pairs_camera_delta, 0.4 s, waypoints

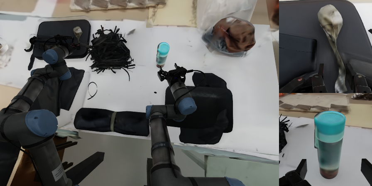R 171 -166 744, -16 -77 62, 98 -20 0, 86. L -495 -377 956, 7 -57 82, 100 4 -6, 37. Camera 870, -4 -22 -97

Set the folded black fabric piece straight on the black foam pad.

R: grip=+1 | L: position x=-16 y=+9 z=-56 rotation rx=-0.8 ry=+3.0 rz=-5.9 grip=-1
